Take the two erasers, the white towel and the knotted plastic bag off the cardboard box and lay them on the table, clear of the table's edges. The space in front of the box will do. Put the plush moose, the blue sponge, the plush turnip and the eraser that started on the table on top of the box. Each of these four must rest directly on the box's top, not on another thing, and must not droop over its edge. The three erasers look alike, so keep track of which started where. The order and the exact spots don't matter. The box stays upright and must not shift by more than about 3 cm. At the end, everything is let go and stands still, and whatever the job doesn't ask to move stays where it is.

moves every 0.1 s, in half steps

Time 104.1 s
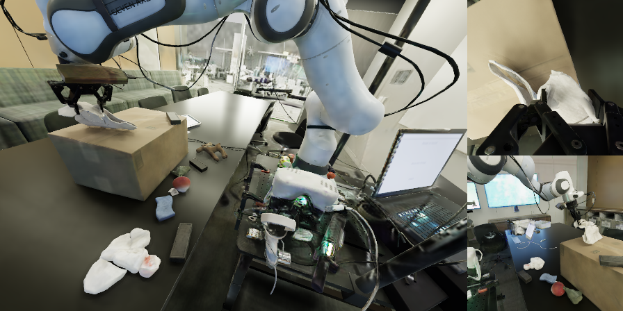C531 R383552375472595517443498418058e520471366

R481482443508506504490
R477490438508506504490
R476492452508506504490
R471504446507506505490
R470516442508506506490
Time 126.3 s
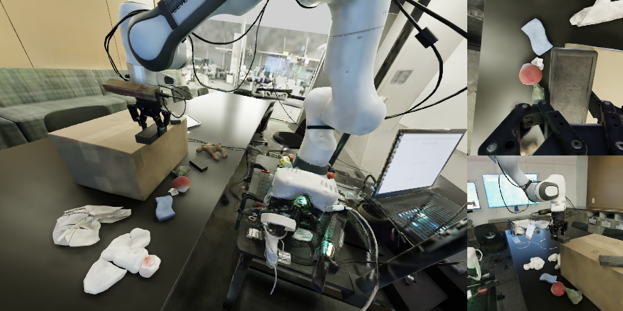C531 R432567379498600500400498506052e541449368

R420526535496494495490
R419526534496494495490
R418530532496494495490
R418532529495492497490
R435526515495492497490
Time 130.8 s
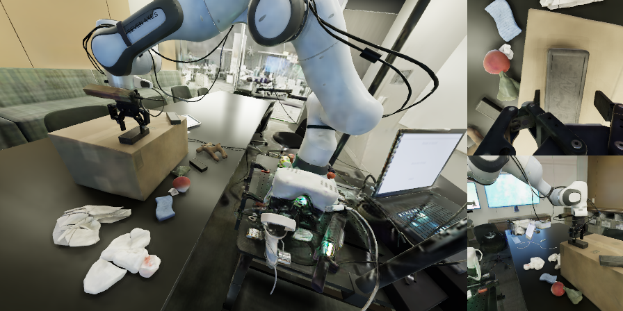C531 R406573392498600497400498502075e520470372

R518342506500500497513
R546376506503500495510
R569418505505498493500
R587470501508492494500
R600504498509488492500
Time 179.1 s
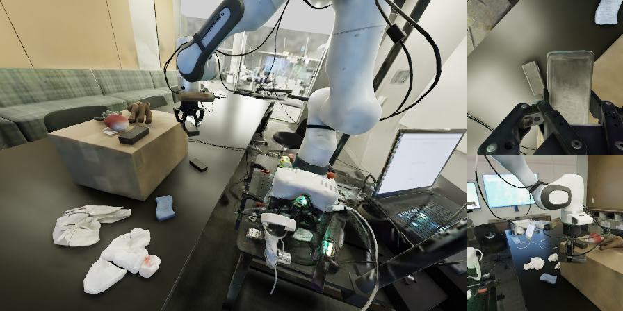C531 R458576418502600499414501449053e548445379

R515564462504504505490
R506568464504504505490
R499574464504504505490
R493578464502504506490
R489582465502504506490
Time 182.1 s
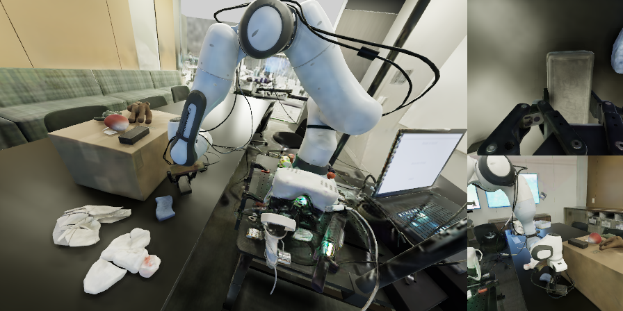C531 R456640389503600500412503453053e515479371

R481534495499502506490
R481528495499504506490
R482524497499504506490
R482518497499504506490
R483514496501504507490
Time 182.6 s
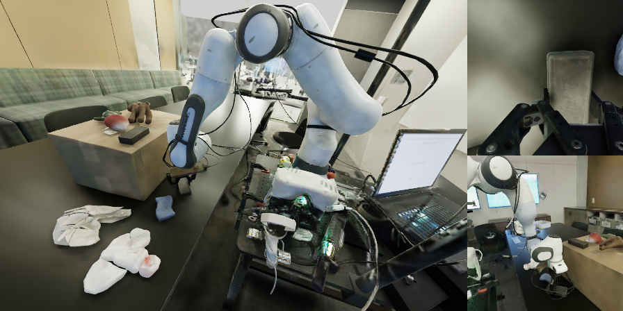C531 R456643389503600501412503453053e513482371

R483512496499502508490
R485512494499502506490
R489512496
R492510499
R494506502
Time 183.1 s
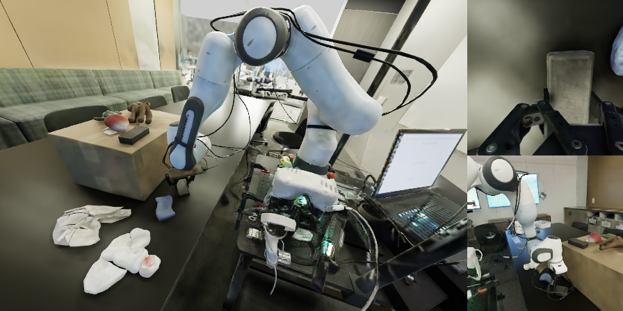C531 R454644389500600501411501454053e513483371

hold
hold
hold
hold
R502498499500500500522
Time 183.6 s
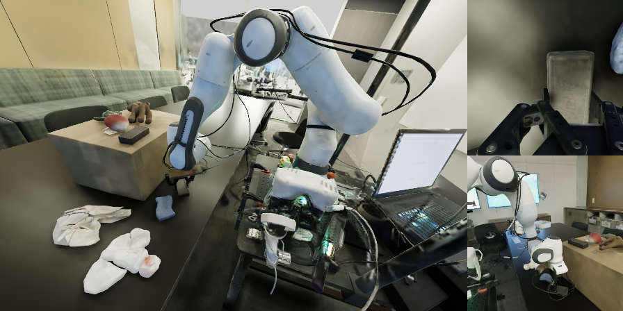C531 R454645389500600500411500454053e513484372

R502498499500500500522
R502498499500500500522
R502498499500500500516
R502498499500500500507
hold
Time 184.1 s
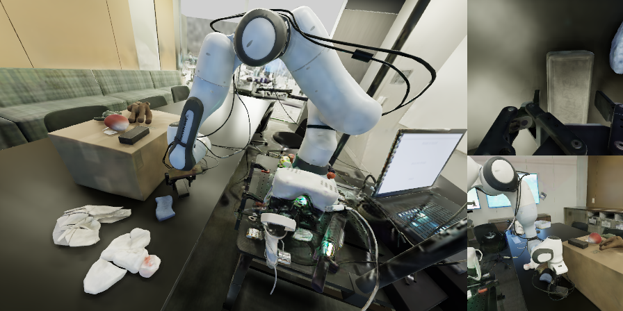C531 R454645389500600500411500455075e513483372

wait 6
R504452505
R505404509
R504360505500498500512
R509328498500498497512
R513342469499498496509
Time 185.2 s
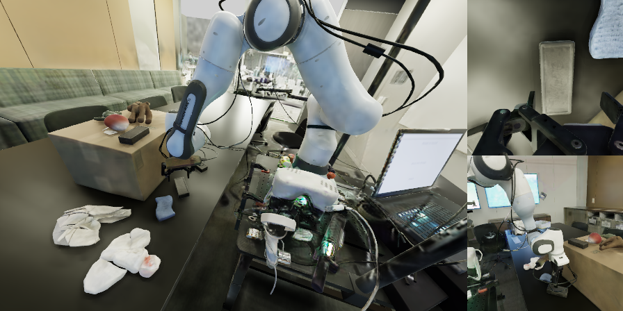C531 R450629389497600500411497455087e518474370

R514366444499498493500
R514412429499504493500
R511452426501508492500
R506484430504512492500
R503504435504514492500
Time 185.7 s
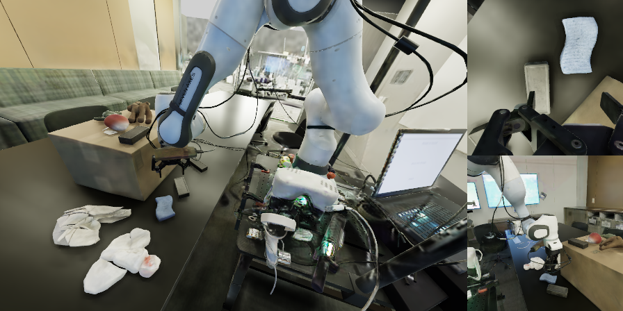C531 R448615374497600498410496457087e526463364

R498518442504516492500
R491528445502516493500
R483542452502516493500
R480554454502518493500
R478566458499518493500
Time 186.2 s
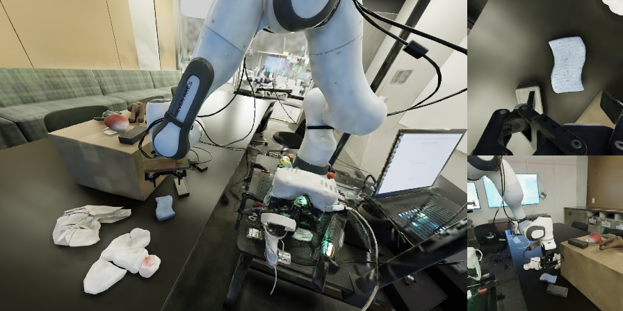C531 R447620363498600498406498465087e524467358

R478576461499518493500
R479582471499514496500
R479588481500510497500
R480586491500508497500
R479578497
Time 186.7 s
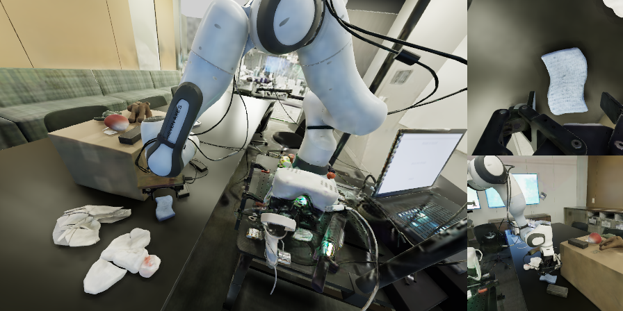C531 R446633358501600497405500470087e518477355

R480568501
R481546503
R481538503
R483532501
R484528500
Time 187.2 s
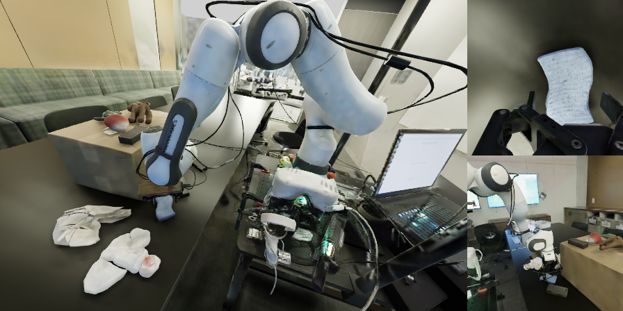C531 R445641359501600498404500471087e514484355

R487528500
R490528501
R490530501
R490530501
R490524501
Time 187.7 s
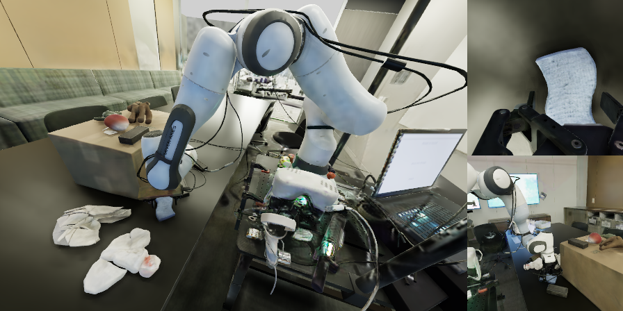C531 R445644359501600498404500471087e513487355

R490518501
R490512501
R490508501
R491506502
R496504501
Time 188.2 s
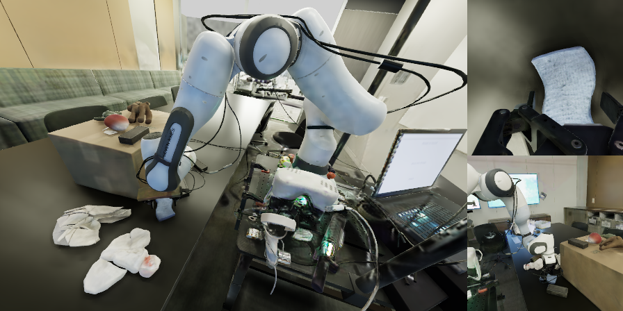C531 R444646359501600497404500472087e512489355

hold
hold
hold
hold
hold
hold
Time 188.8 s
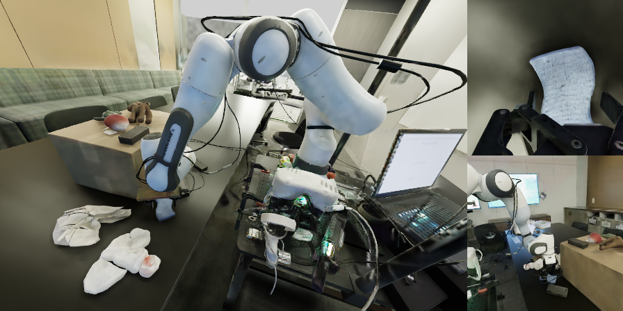C531 R444646359501600497404500472087e512489356

R501498502502498499460
R501498502502498499460
R501498502502498499460
R501498502502498499460
R501498502502498499460
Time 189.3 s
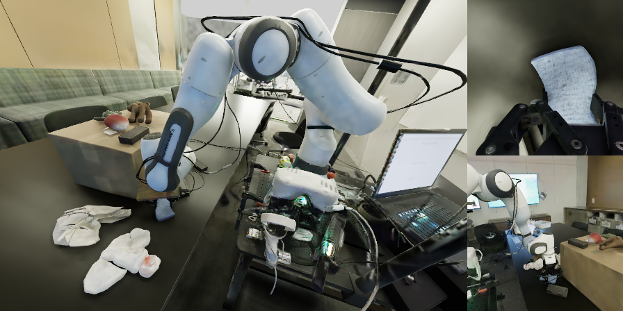C531 R443646359501600497404500472055e512489356

R501498502502498499460
R504500502502498499460
R504500502502500499460
R504500502500500500460
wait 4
R505452503500496500490
R505406503500490500490
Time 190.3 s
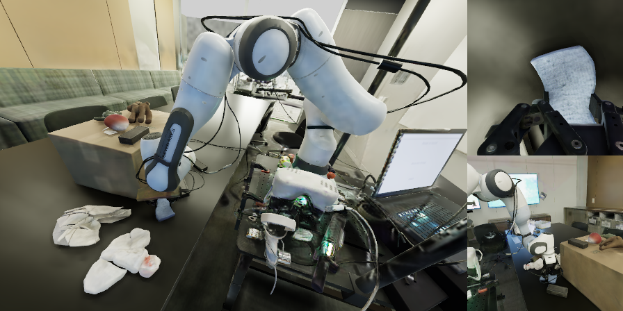C531 R443645359500600498404500471053e513487356

R509362511500490500490
R516330516499492498490
R525320526
R531320534499498498490
R537330545497502500490
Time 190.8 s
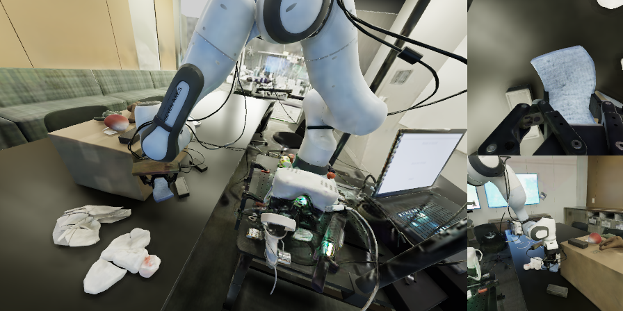C531 R442619364501600498405500469053e522469357

R539338550497506500490
R539348559497508500490
R535354564497510500490
R531366565497510500490
R527376566498510501490
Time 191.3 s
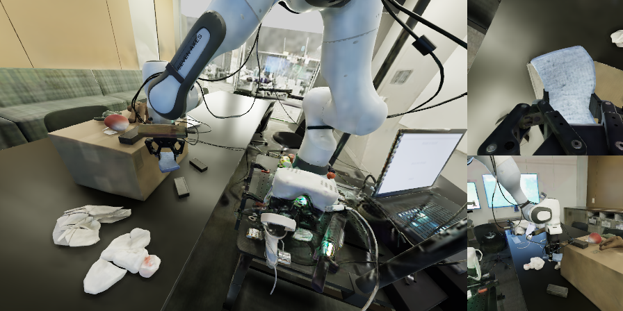C531 R446593377501600498403501475053e536453364

R521392566498508501490
R514402567498508501490
R508414566498508501490
R504422570498508501490
R496432571498508501490
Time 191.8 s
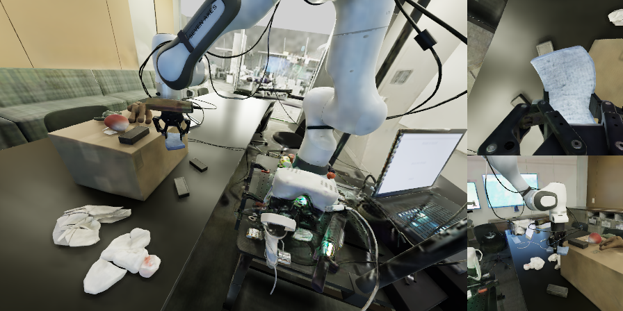C531 R449577391501600498402501481053e545446369

R488436573498506501490
R480444573
R476450574498502501490
R473460574
R470466574
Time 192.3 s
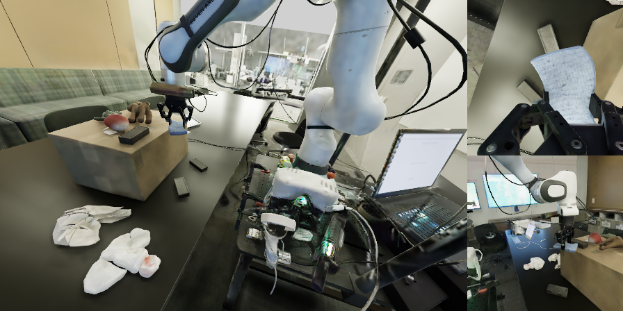C531 R447568405501600498401501487053e547445373

R465476573498494501490
R459484576498492501490
R453494575498492501490
R449502573498492501490
R447510570497494503490
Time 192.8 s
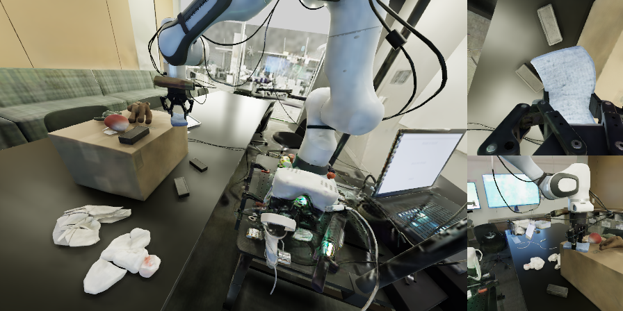C531 R444565420502600499401502486053e543448376

R443514569495494504490
R441518567495494504490
R438520567495494504490
R437522565494494502490
R435524562494494502490
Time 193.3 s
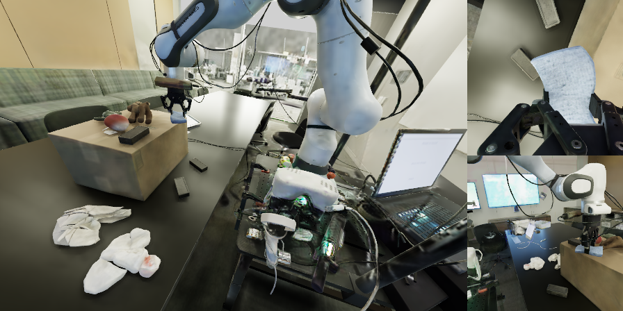C531 R439567433502600500401502486053e535454380

R431528560494494502490
R429530559494494505490
R425532557494492505490
R424532555494492505490
R421530555494492505490
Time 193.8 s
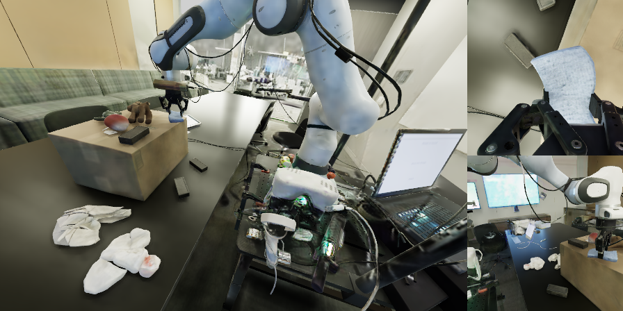C531 R432572445503600501401503486053e526464385

R420530554492494506490
R431524536492494506490
R433522532492494506490
R436518527492492506490
R437514524492492506490
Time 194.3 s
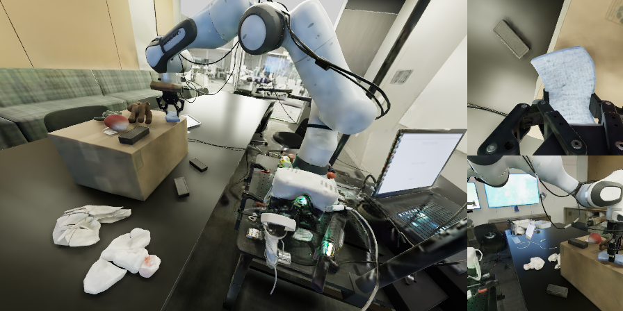C531 R424575453503600501401503486053e520474391

R444512518492492506490
R448514512492494506490
R452514508492494506490
R454514507491494508490
R455514506491494508490
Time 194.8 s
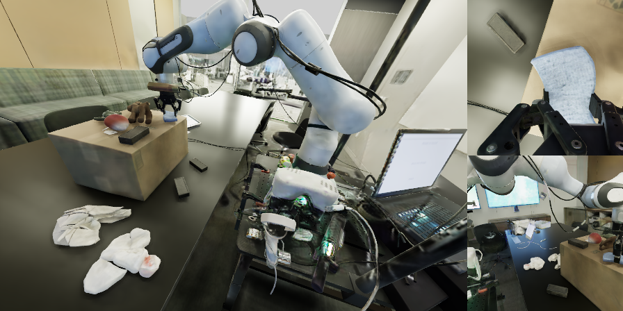C531 R420577456504600501401504486053e517481394

R458514506491494508490
R458514506492496506490
R460514505492496506490
R463510499491496508490
R466508497491496508490
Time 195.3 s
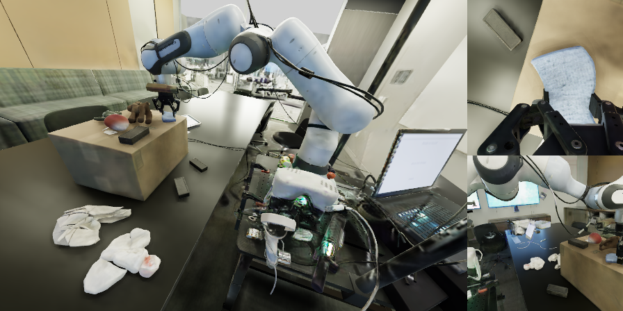C531 R417578458504600501401504485053e516486396

R472506495492496509490
R475504495492496509490
R476504494491498508490
R476504494491498508490
R481504495492496506490
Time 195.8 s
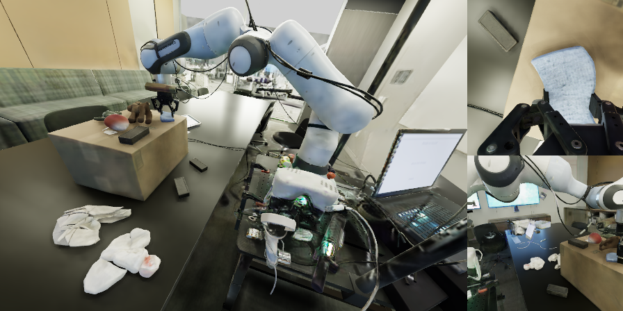C531 R415578458502600499401502485053e515488397

R489504499495496504490
R494504499
hold
hold
hold
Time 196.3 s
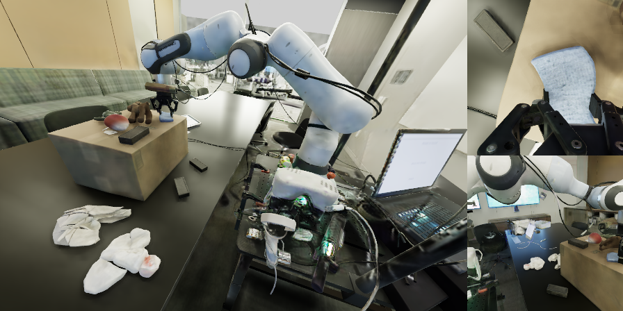C531 R414579458500600497401500484053e515489399

hold
hold
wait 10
R502500499500500500522
R502500499500500500522
R503500500500500500522
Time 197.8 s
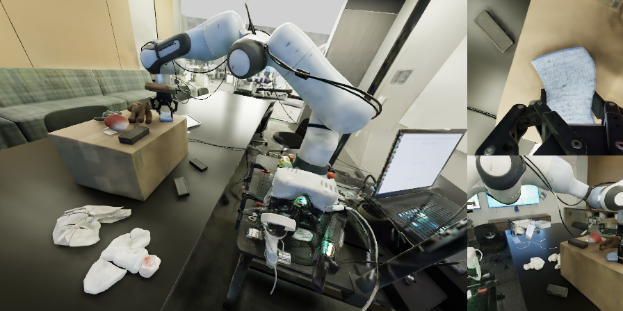C531 R414579458501600497401500483063e515489399

R503498500500500500516
R501498502500500500507
R501496502
R501496502
R501496502
R501496502
R501496502
R501496502
R501496502
R501460502
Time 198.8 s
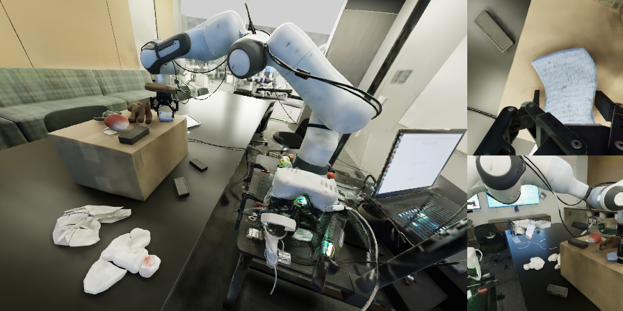C531 R414579458500600497401500483075e515489398

R503424503
R510392499500500500512
R517374499502500499512
R529372494502500499509
R539380491
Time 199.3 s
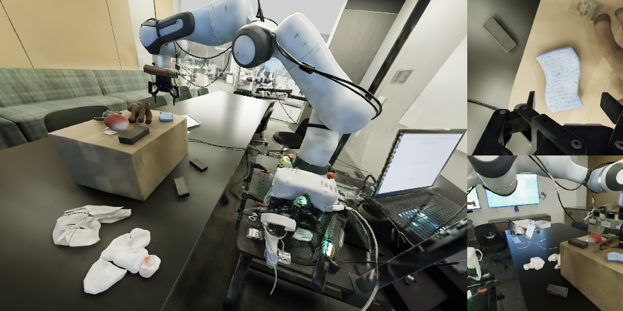C531 R415559457498600495401497484087e519480398

R554392486503500495500
R564398480505500493500
R554434484505498493500
R539466488503498495500
R526494494503500495500
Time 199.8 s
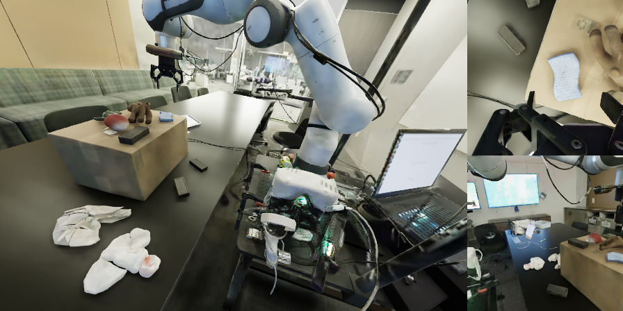C531 R421543454498600495401497484087e525469394

R517510502505500493500
R512512505506498495500
R508508506506498495500
R502502506506498498500
R498498507
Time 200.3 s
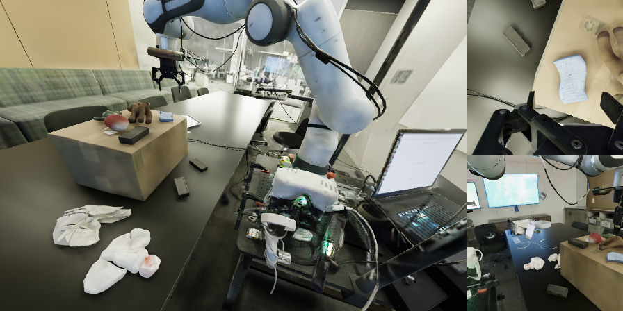C531 R424544454501600496401500483087e525468393

R497498505
R497498505
R495498504
hold
hold
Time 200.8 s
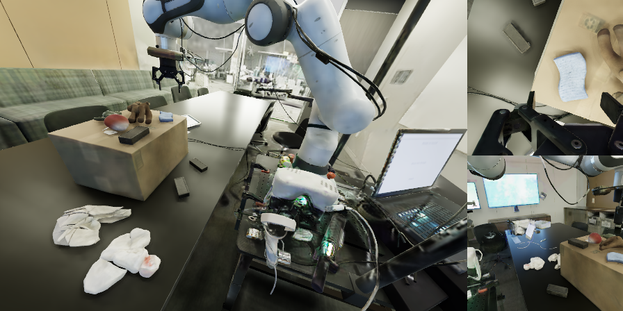C531 R423544455501600498401500483087e525468393

hold
hold
hold
hold
hold
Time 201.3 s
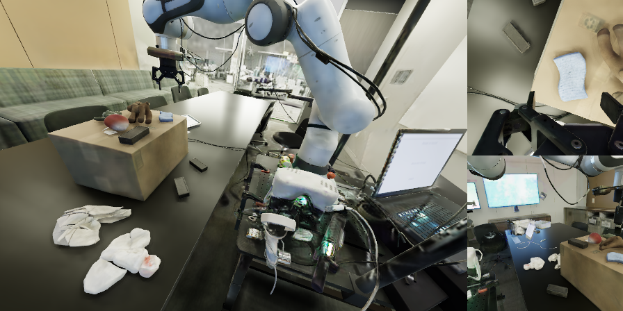C531 R423544455501600498401500483087e525468393

hold
hold
hold
hold
hold
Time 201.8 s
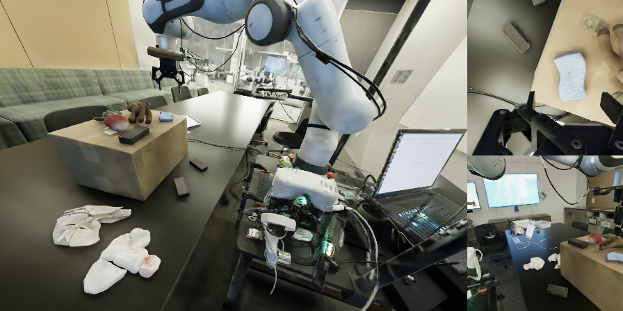C531 R423544455501600498401500483087e525468393

done
